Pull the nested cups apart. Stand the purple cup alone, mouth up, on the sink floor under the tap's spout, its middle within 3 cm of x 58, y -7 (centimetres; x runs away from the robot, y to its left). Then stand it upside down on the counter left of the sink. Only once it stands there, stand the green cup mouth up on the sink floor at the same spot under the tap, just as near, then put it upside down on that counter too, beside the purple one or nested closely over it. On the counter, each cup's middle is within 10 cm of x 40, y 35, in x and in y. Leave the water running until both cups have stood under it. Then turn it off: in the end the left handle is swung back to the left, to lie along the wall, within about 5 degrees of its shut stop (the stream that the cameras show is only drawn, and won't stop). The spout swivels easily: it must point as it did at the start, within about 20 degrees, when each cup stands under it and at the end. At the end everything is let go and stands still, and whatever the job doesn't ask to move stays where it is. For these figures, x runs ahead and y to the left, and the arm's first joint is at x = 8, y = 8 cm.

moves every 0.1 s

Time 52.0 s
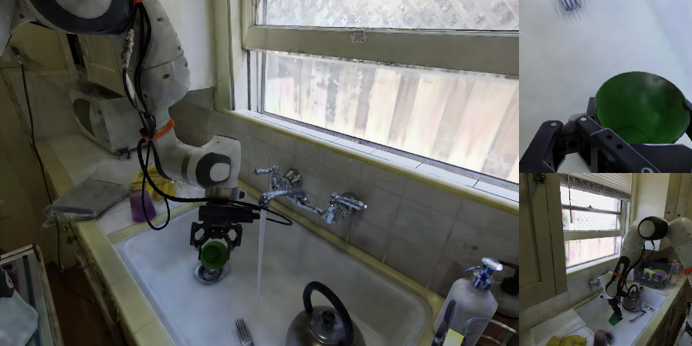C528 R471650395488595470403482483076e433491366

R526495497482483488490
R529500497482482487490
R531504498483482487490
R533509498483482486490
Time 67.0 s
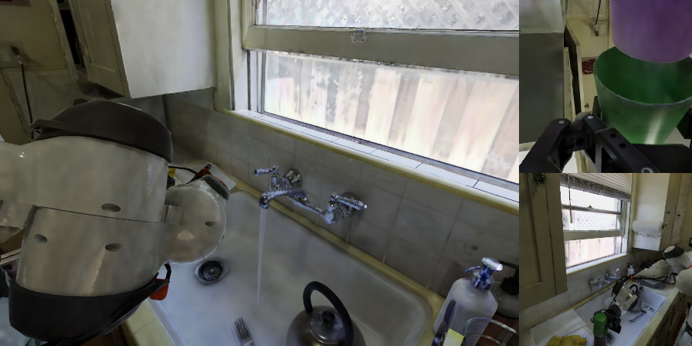C528 R408601436423472558440500420068e464543305

R495504501
R498502502
R500501502
hold
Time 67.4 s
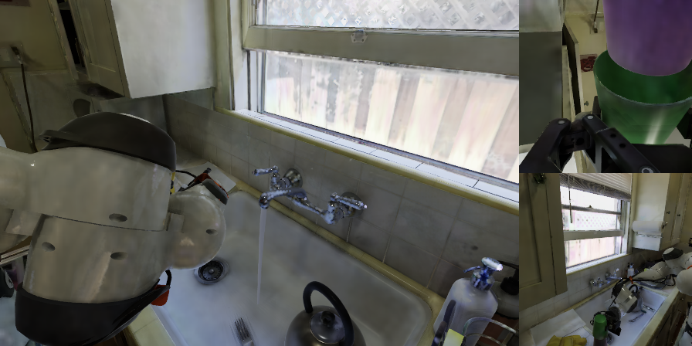C528 R407602436423470557440500420068e464546306

hold
hold
hold
hold
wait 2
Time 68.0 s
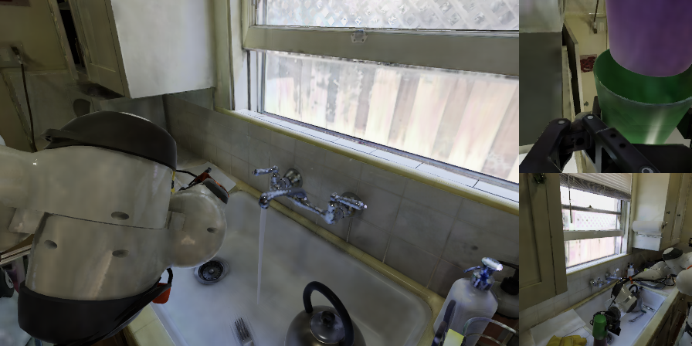C528 R407602437423470557441500420068e464546307

hold
hold
hold
R498499500
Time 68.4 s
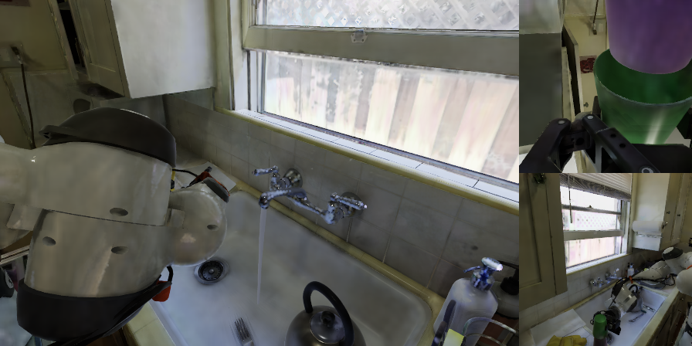C528 R407602436423471557441500419068e464545307

R498499500
R498499500
hold
hold
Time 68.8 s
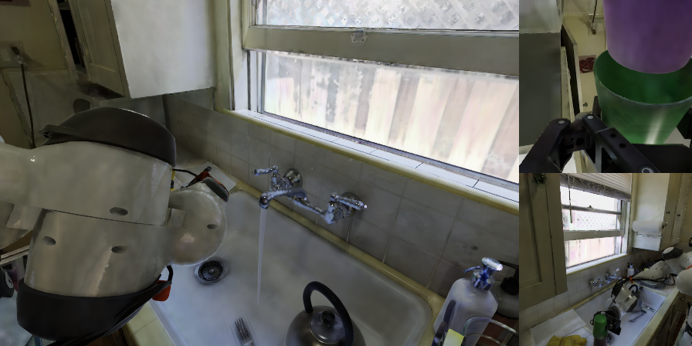C528 R407602436423471556441500419068e464545307

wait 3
R500508501
R499516501
R499529501
R499537502
R501535503
R501532505
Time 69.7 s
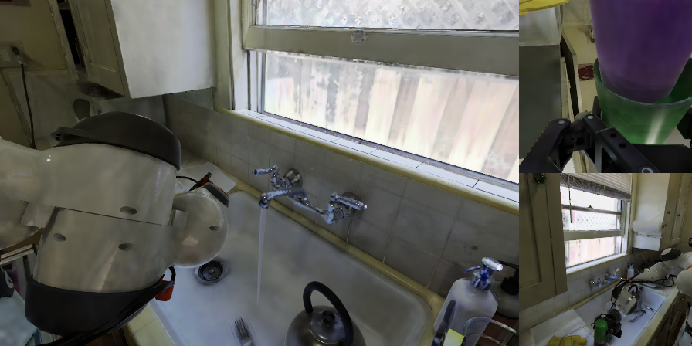C528 R406609435422473556442498419068e465547309

R501528505503502501490
R501526504503502501490
R501523503503502501490
R500519503504501501490
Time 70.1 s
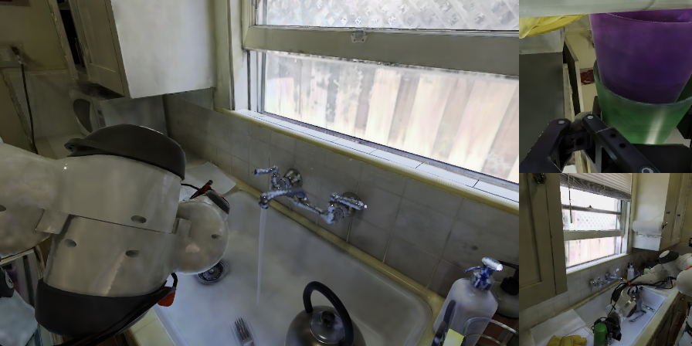C528 R406615436422474557441498419068e465550310

R500516503504501501490
R499516503504501501490
R499516502504501502490
R499517501504501502490
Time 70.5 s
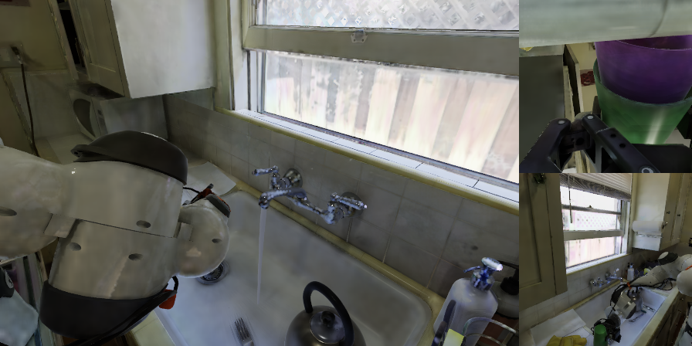C528 R407618436422474557441498419068e465552311

R499515501503501502490
R499512502503501501490e499514507
R499509502503501501490
R499507501504501501490
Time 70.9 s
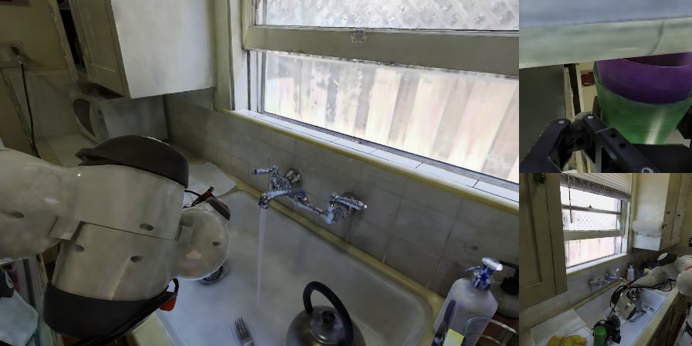C528 R407620436422474557441498419068e465554312

R499506501504501501490
R499506501503501502490
R499506501502501502490
R499504502
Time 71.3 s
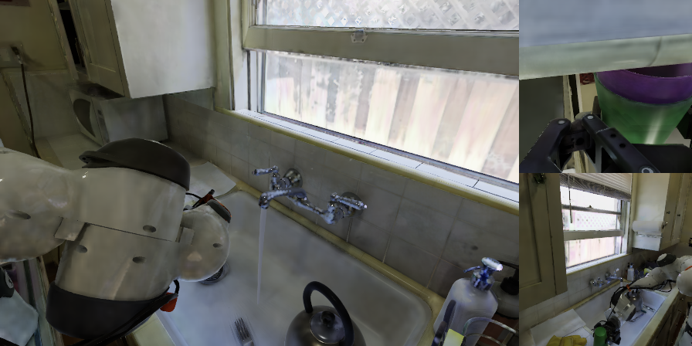C528 R406621436422472557441499419068e465555313

R500502502
hold
hold
hold
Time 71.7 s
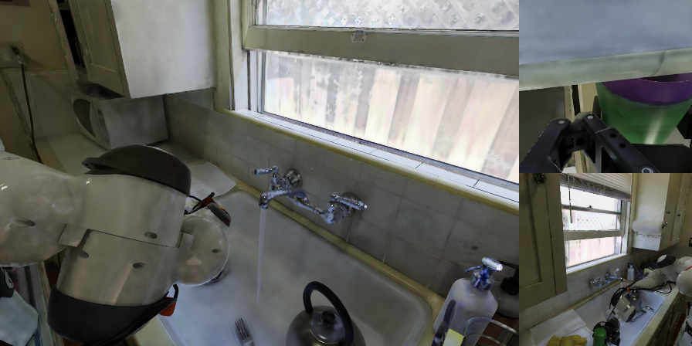C528 R406621436423471557441500419068e464557313

hold
hold
R501500500500500499521
R501500500500500499521
R501500500500500499521
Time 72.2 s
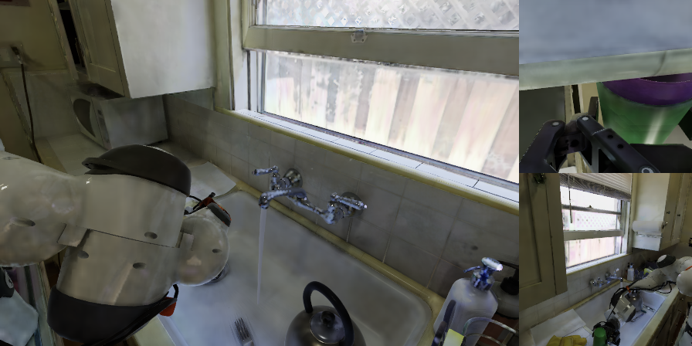C528 R406621436423471557441500420079e464557313

R500500500500500499515
R499499499500500499506
R498499499
R498499499
R498499499
R498499499
R498499499
R498499499
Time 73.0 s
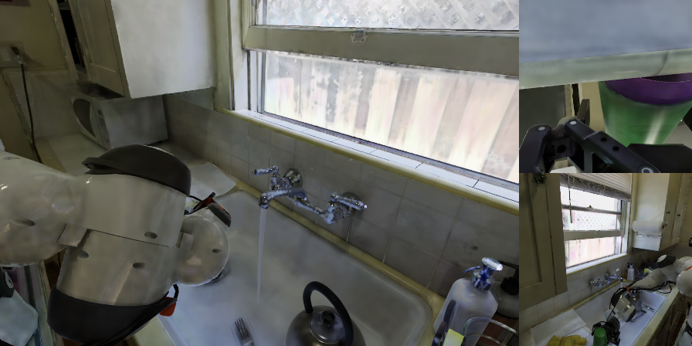C528 R407622436423471557441500420089e464557313

hold
R511498491
R524497483
R526497482499500500500
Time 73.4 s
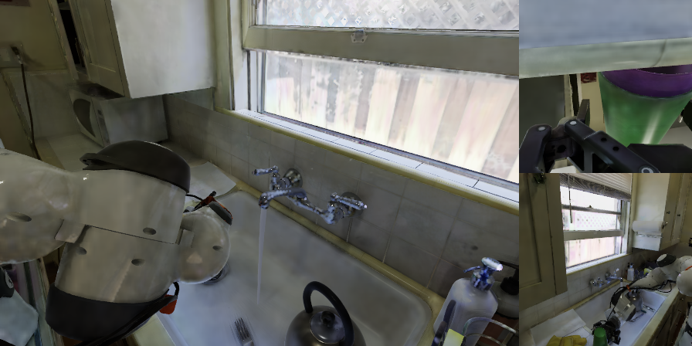C528 R408621436423472557441501420089e465555313

R533492477494502500500
R538489474490503500500
R535486474488504501500
R534483476483506500500
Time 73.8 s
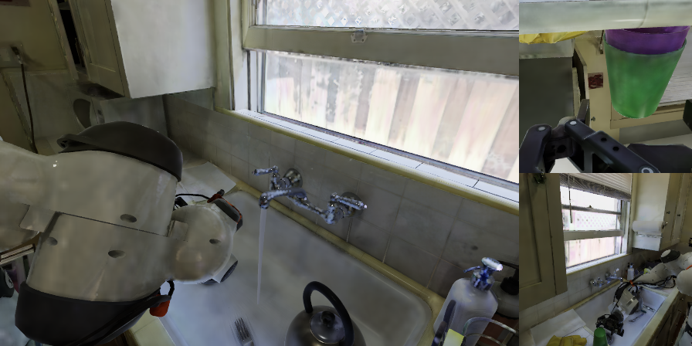C528 R419620429424479561438497422089e464546307

R531482481478509500500
R529483486475510498500
R527484488473510497500
R527485488472510497500
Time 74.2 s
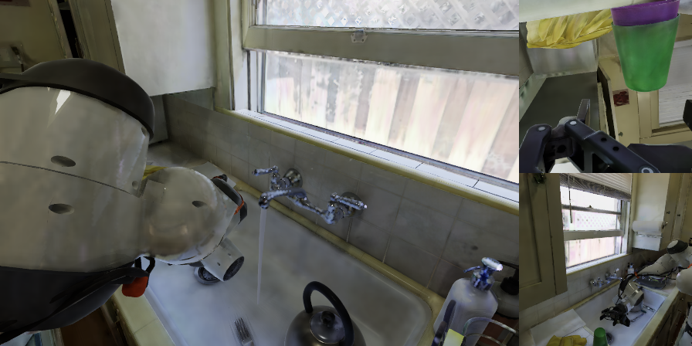C528 R428617426430495571430483430089e461530301

R528486488471511497500
R533487487471512496500
R536486486471512496500
R541485485473512496500
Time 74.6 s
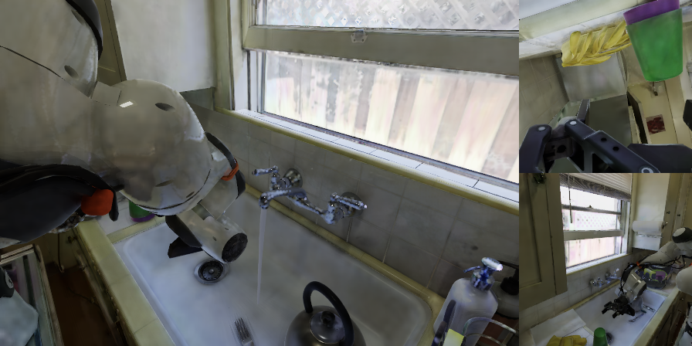C528 R438614423439518577422471445089e455511300

R545485485474512496500
R539487487479511497500
R541486488481511498500
R543485488483511498500
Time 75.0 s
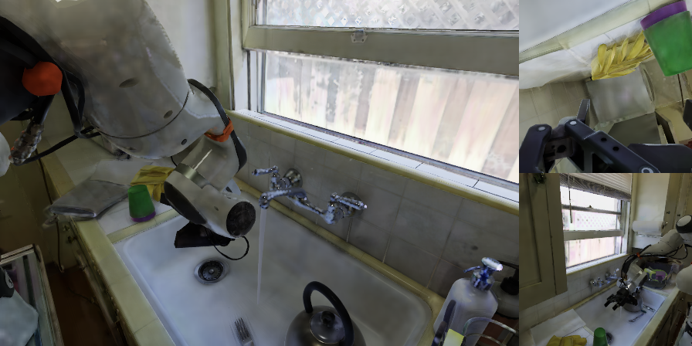C528 R449611420447537576416465458089e447495304

R546485489484512498500
R549483490483513497500
R552481491482514496500
R548481493484513496500
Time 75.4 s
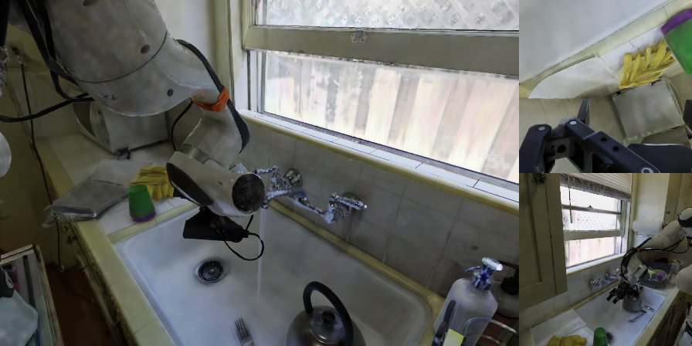C528 R461608416456552574411464473089e440485309

R549479494483514495500
R550477494482515494500
R541480497486513496500
R542477499485514495500
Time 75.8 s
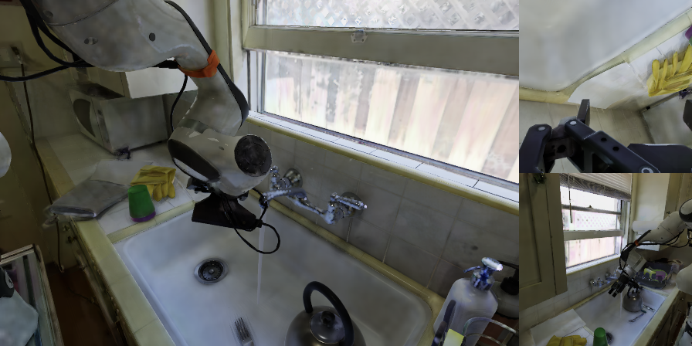C528 R472605413468566568406467487089e431476316

R544475500484516493500
R547470505483519491500
R547464508483520488500
R544458515484521486500
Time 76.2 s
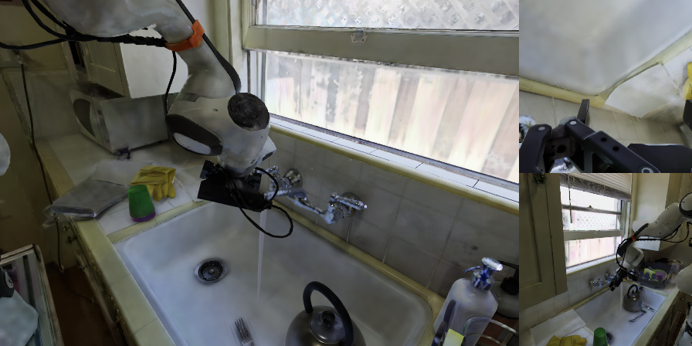C528 R483600412482578560403475503089e423471324

R542454519486521484500
R535461520490518487500
R528471518494515490500
R523481514497512493500
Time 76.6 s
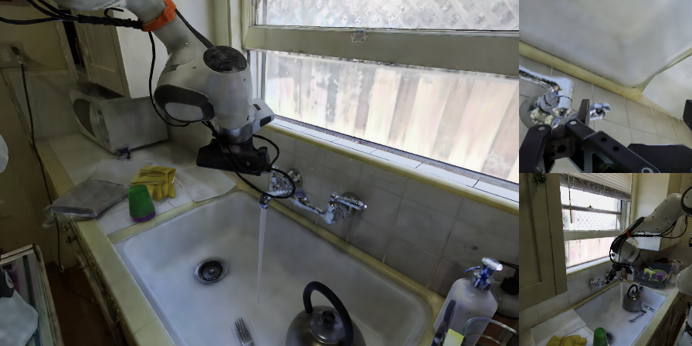C528 R492589417505586550403494521089e410466334

R521488511499509496500
R519493509500508498500
R518494509501507499500
R517494510501507499500
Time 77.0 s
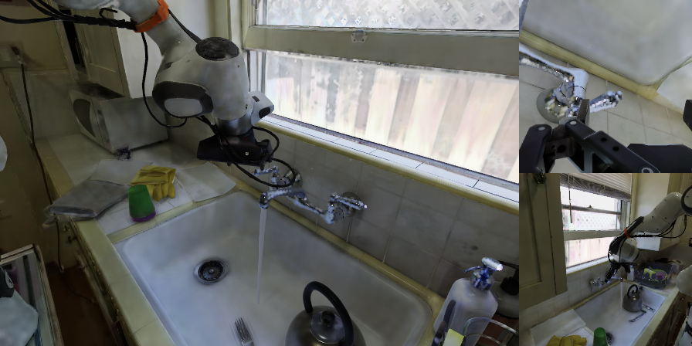C528 R496587418512588547403500526089e409466336

R516494512502506499500
R515494513502506500500
R513496512503505501500
R512497511503504502500
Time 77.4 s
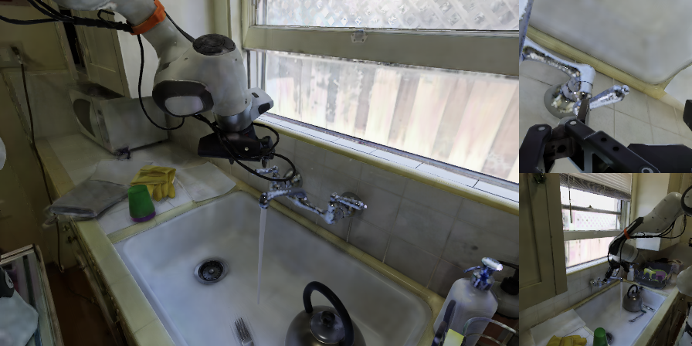C528 R497586419516588545404503528089e409466336

R511498509504504502500
R511498509504504502500
R510498509504504503500
R509498509504504503500
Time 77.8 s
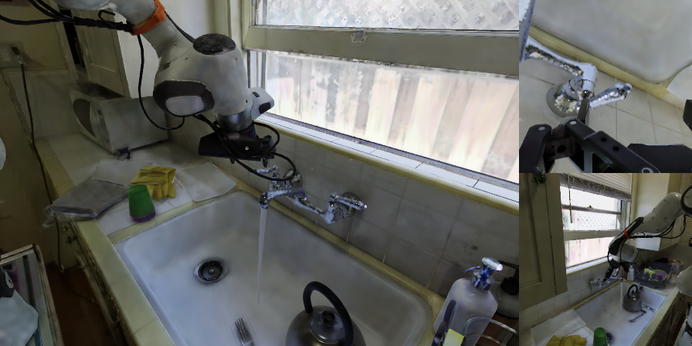C528 R498585420516588545405503530089e410466336

R508499508503503503500
R506500507503502502500
R503501504
R501500502
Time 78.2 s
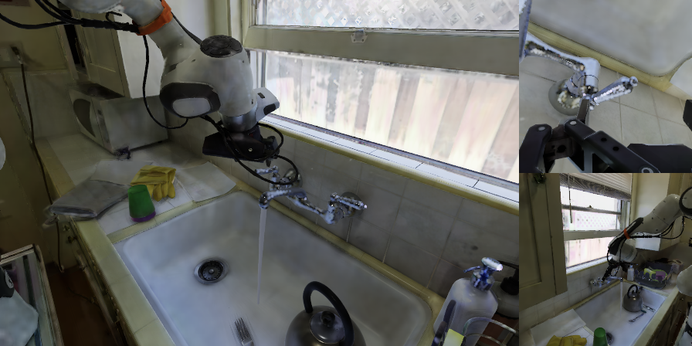C528 R500586421515587548405499532089e413467335

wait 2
R499498499
R499499499
R499499498
R499499498
R499499498
R499499498
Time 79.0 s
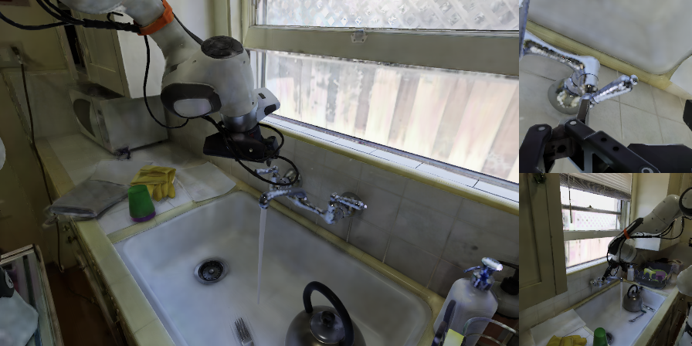C528 R500585422515586548405499532089e414467334

R499499498
R498500498
R498501498
R497502498
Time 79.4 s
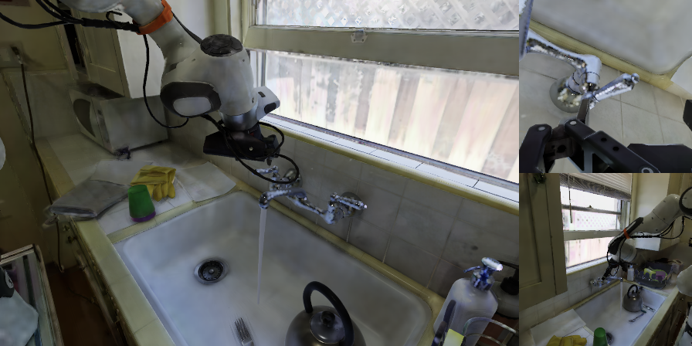C528 R501585422516586548405500532089e413467335

R497502499
R498502499
hold
hold
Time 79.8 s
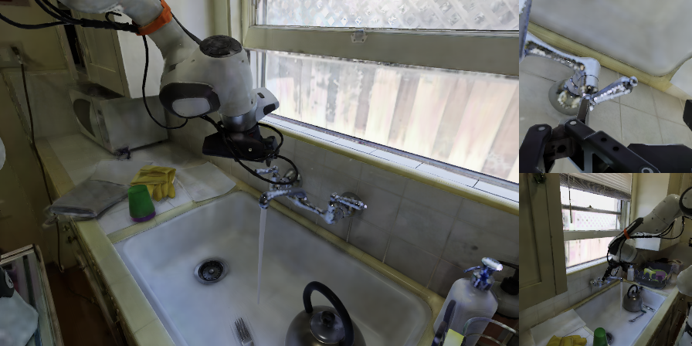C528 R500586421516587547405500532089e413467335

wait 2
R499511503
R499522506
R498533509
R499541512
R494540516
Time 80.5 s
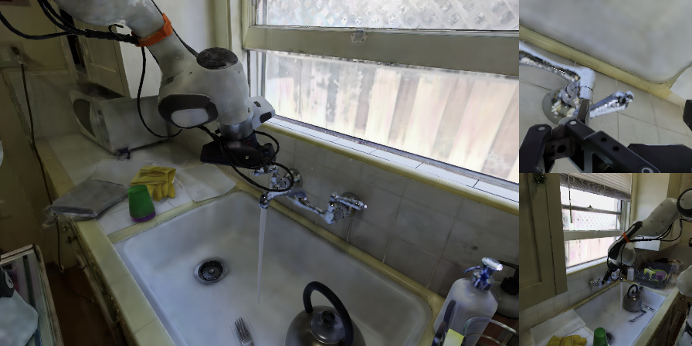C528 R499591422516587546405501531089e417468335

R489536520
R486526527
R485516532
R488509537
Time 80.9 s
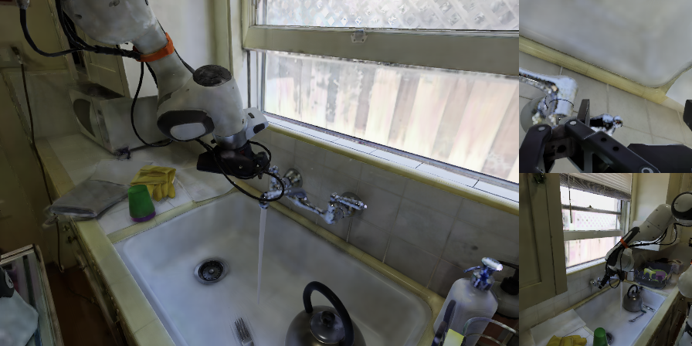C528 R494599428516587547405500532089e424472337

R491506540
R496504536
R503503533
R509503528
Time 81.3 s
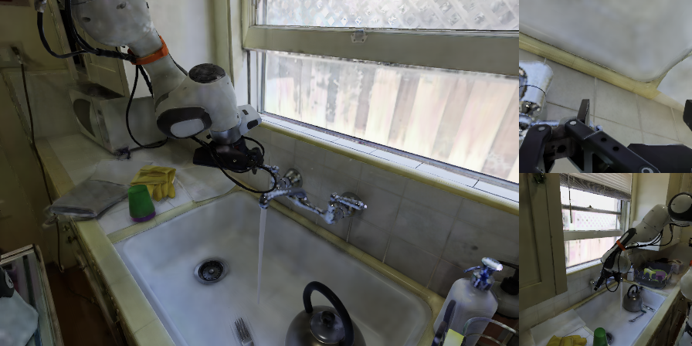C528 R491599435516587546405500532089e423473341

R512504525
R512504523
R511504521
R511504519
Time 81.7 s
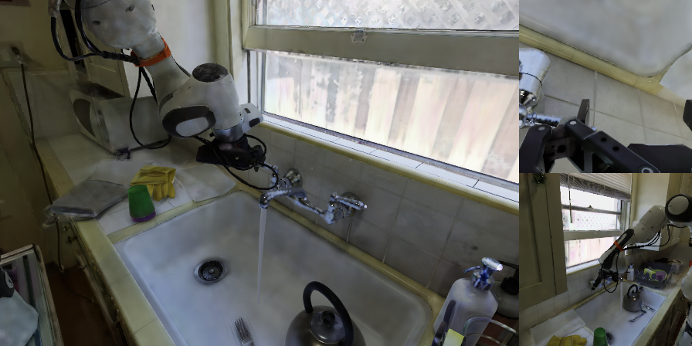C528 R492599440516587547405500532089e424474344

R511505519
R511505518
R511505517
R509506514
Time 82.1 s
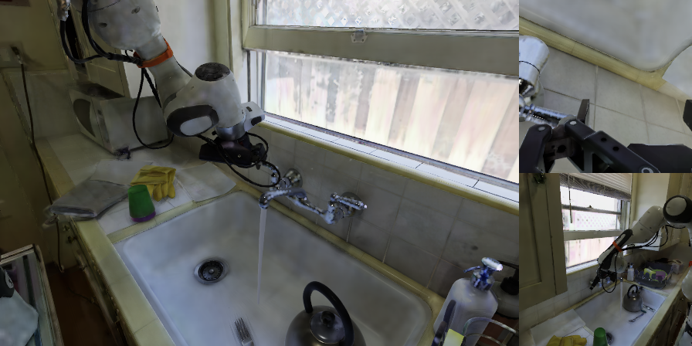C528 R494598442517587547405501532089e425475346

R508506511
R508505510
R509505510
R509505510
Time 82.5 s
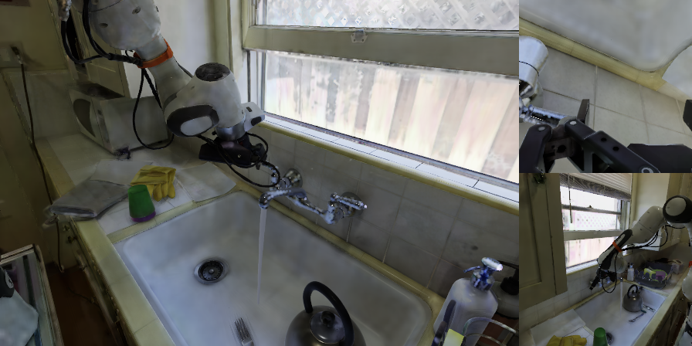C528 R493599443517587547405501532089e425475346

R509505510
R509504510
R508502509
R508499507
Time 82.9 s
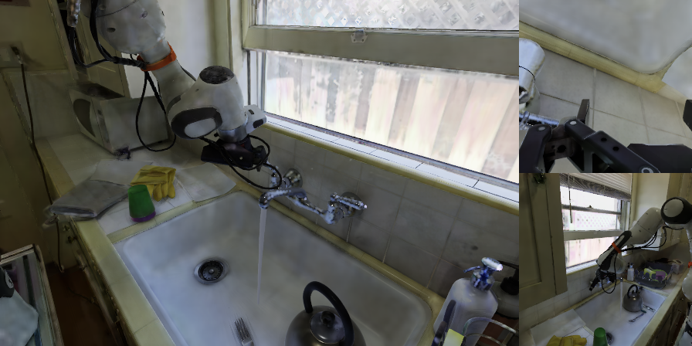C528 R494601444515587547405499532089e427476347

R507497506
R507496506
R507496506
R501492496
R496489487
R489473481
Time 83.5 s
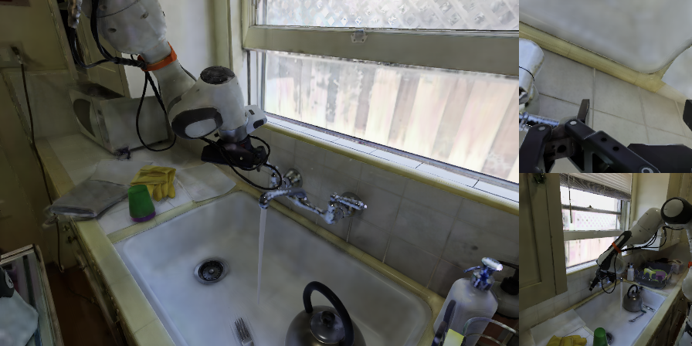C528 R494600444514587547405498532089e426476346

R482458475
R477445471
R472438468498499497500
R466442463496499498500
